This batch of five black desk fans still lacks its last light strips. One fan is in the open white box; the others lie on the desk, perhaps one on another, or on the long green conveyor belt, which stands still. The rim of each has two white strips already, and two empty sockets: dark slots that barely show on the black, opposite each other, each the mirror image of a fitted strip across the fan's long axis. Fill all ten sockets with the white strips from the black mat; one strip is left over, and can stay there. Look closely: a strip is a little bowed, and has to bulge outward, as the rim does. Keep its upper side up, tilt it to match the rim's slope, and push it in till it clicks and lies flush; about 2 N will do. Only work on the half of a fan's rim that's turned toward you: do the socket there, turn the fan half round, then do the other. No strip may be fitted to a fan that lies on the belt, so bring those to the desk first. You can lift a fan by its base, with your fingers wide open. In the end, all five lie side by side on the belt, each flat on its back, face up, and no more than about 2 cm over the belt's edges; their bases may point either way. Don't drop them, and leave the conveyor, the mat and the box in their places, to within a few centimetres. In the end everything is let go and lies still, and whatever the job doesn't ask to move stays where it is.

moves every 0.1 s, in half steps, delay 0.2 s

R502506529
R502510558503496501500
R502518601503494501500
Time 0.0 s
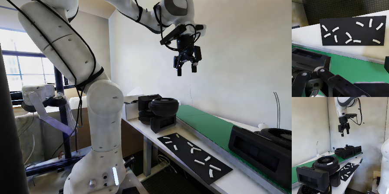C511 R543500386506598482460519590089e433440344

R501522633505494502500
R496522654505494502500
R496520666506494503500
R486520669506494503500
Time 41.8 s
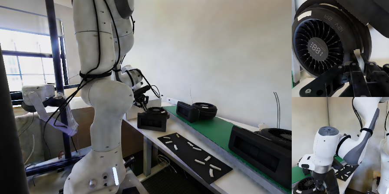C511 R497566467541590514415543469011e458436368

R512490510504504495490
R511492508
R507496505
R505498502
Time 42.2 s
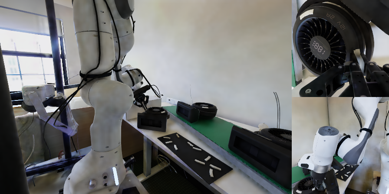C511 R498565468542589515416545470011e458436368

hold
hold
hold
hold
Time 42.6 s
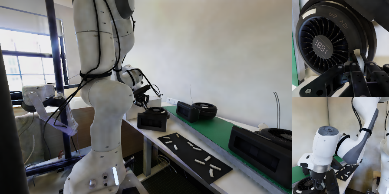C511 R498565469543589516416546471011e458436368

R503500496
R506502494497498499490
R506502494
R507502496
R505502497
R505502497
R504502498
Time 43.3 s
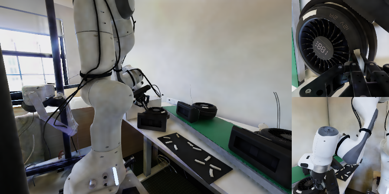C511 R499565468543589515416546471011e458436368

R504502498
hold
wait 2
R500502500
hold
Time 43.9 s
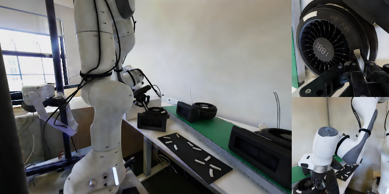C511 R500565468543589515416546471011e458437368

hold
R499502503
hold
R501502502
R501504502
R502506504
R503508505
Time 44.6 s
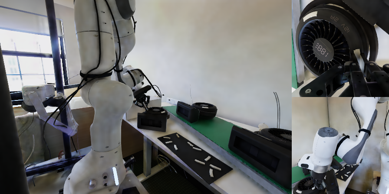C511 R500566468543589515416546469011e459437369

R504512503
R505514502
R506514499
R505514497
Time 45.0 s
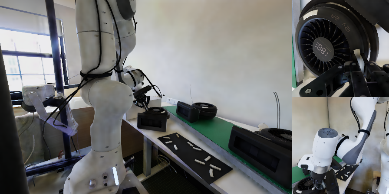C511 R500567468543589515417546468011e460437369

R506516494
R508518494
R510520493
R509522491
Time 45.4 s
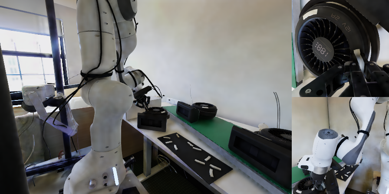C511 R500567469544589516417546468011e460437370

R509522491
R509522491
R509522491
R507522492
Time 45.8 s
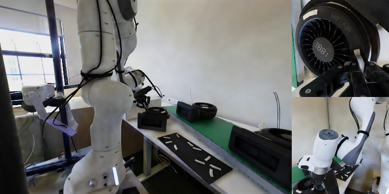C511 R501567469544588516417547469011e461437370

R504518491
R501512493
R501510493
R501510493
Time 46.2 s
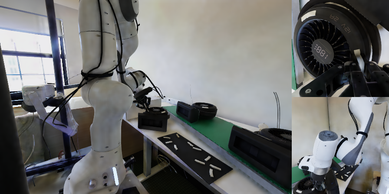C511 R502569469543589516417546469011e462437371

R500506496498502501514
R499502498500500500509
R494488497500498500509
R487474493
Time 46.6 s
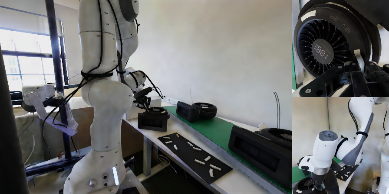C511 R502569468543589516417546468020e462437371

R487452484493488504500
R487430475488480507500
R494420460480466509540
R496430454483468507540
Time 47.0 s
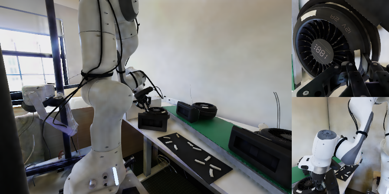C511 R502567469540591514417542464020e460437369

R501436443478458510540
R495454448482466509540
R499464439478456514540
R496474446482460514534
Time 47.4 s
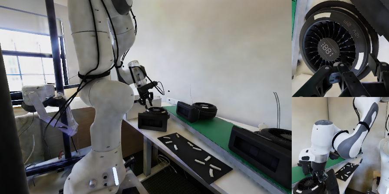C511 R505559464533594512424533445052e456436362

R500478436477448521524
R494482446483456518515
R495484435481446524505
R488486448488456520500
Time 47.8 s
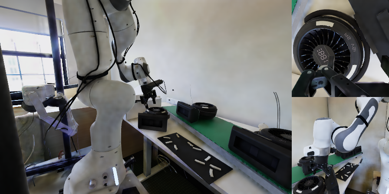C511 R509558456523597507436520426086e456435358

R491486432486442528500
R488496431486440530500
R488504431489440531500
R482512453494456523500
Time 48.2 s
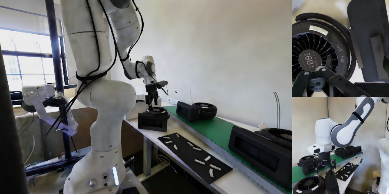C511 R512558447511599501456506410086e458435355

R473518471499470519500
R465512489500484513500
R463506499503490510500
R466498504504494507500
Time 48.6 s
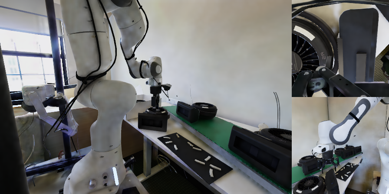C511 R514562440503600498473499404086e460435354

R469494505504496507500
R472492506506498506500
R473492505506498506500
R479492502505498504500
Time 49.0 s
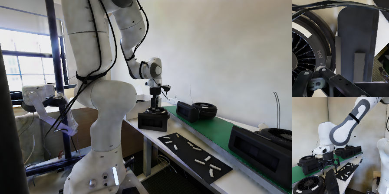C511 R513562441502600498474499403086e460435355

R484490500
R492490498
R495492496
R498496496
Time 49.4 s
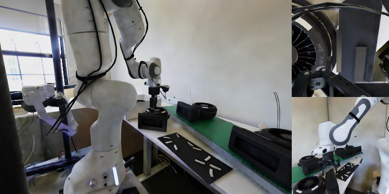C511 R510562442500600500475500403086e460435354

hold
hold
hold
hold
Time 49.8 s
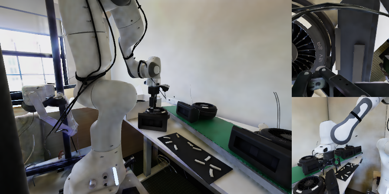C511 R510561441501600501475501403086e459435352

hold
R500514500
R500528500
R500542500498502501500
R502554504
R504556507
R505552509
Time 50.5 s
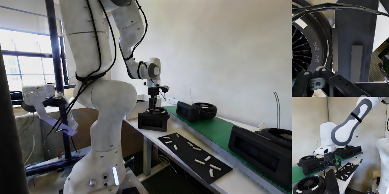C511 R509564440500600499475499403086e460435354

R506544511
R506536511
R506528511
R506524511
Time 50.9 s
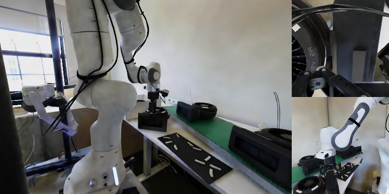C511 R509570440500600499475499403086e462435358

R505522509
R505520509
R505516509
R505514509
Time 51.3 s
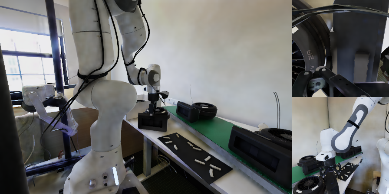C511 R509573440500600499475499403086e463435360

R505512509
R505512509
R505512509
R505512509
R504512507
R502508504
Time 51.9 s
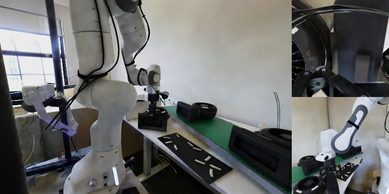C511 R510573440500600500475500403086e463436361

R501504502
hold
R501494502
R501494502
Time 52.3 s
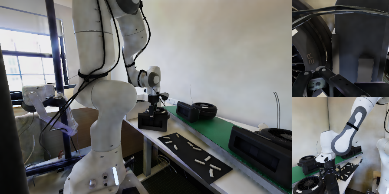C511 R510575440500600500474500403086e464436362

R501494502
R501494502
R501494502
R501494502
R500494500
R500496500
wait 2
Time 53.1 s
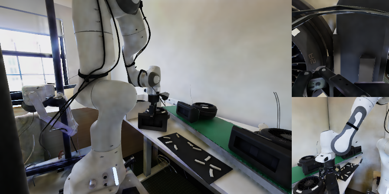C511 R510574441500600500474500403086e464436362

hold
hold
hold
hold
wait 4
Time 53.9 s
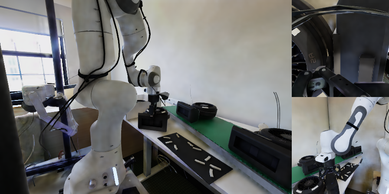C511 R510574441500600500474500403086e464436362

hold
R500500500500500500479
R500500500500500500479
R500500500500500500483
R499502498500500500487
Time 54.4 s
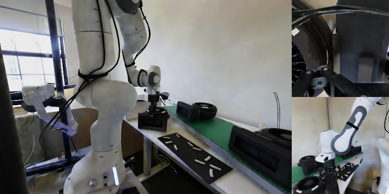C511 R510574441500600500474500403078e464436362

R499502498500500500487
R499502498500500500487
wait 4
R502488504
R504476507504500498490
R503458510505502497490
R505440513507506496490
R496436514509516495490
R488434511509528495490
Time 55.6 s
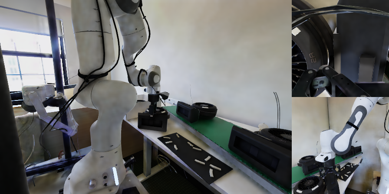C511 R510573440500600499474499403078e463436360

R471444509507550496490
R457456505507566496490
R447468508507584496490
R445474511505596497490
